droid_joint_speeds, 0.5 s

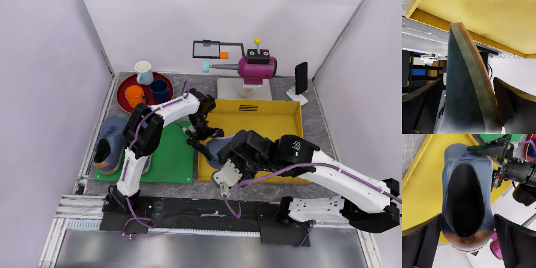R joints 69 67 79 -73 10 -71, 141 -88 264, 32 40 -86, 57 65 51, 76. L joints -37 122 98 -78 38 -79, 210 -21 121, -50 -39 -77, 69 -72 -9, 74. Camera -165 19 903, 50 2 -86, 7 -100 2

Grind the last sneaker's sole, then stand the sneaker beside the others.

[0.09, 0.15, 0.09, -0.04, 0.17, -0.10, 0.56, 0.07, -0.12, -0.16, 0.28, 0.04, -0.01, 0.60]
